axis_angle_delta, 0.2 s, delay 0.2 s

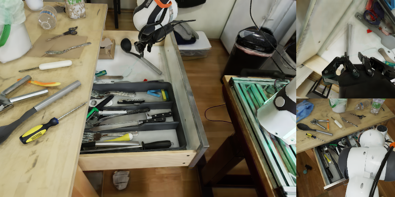R 491 -425 118, -1 -14 -99, 69 72 -11, 46. Camera 501 367 666, -4 -65 -76, -100 -1 6

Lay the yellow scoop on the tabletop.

position: -0.4 8.4 2.5; rotation: 0.44 -0.09 0.89 13.9; gripper: 5.8
